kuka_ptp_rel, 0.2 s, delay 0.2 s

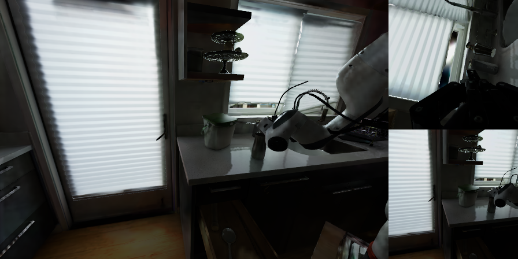R joints -17 -11 0 -149 -126 115 45, 484 -326 243, 42 -90 4, -17 -13 -98, 3. Camera 137 551 436, 76 -58 -29, -60 -80 2

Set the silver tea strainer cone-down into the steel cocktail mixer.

PTP_REL {A1 0.00, A2 1.25, A3 0.09, A4 -0.01, A5 -0.36, A6 -0.69, A7 0.99}
GRIP(0.0)
